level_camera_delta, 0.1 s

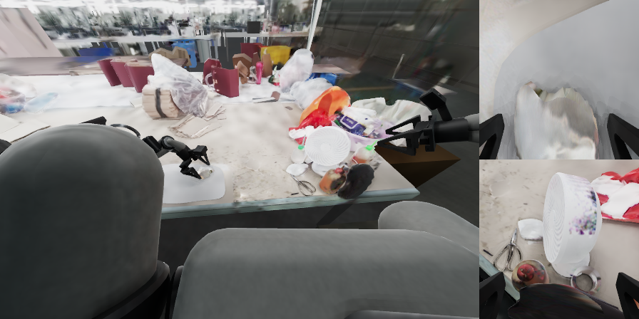R 457 271 363, -53 61 58, 74 0 67, 89. L -165 508 429, 60 78 -19, -31 1 -95, 82. Base. Camera 532, 0 71 70, 100 0 0

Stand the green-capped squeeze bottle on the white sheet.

R500500500500500500499 L491478509501498500501 B500500500
